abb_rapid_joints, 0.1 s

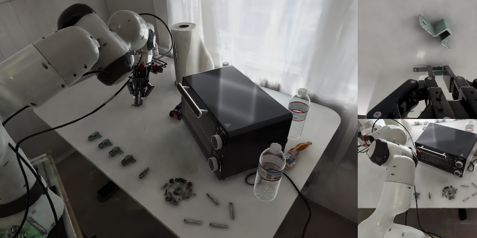R joints 8 73 53 -67 -46 87 -156, 462 387 19, -40 -31 -86, 59 -80 1, 21. Camera 190 -541 647, 35 70 -62, 86 -51 -9
MoveAbsJ [7.9,73.3,52.7,-67.2,-45.8,86.9,-155.6], vmax, fine, tool0;
g_MoveTo 20.7;

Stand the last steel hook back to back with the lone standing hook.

MoveAbsJ [8.0,73.5,52.8,-66.8,-45.7,87.1,-155.8], vmax, fine, tool0;
g_MoveTo 0.1;
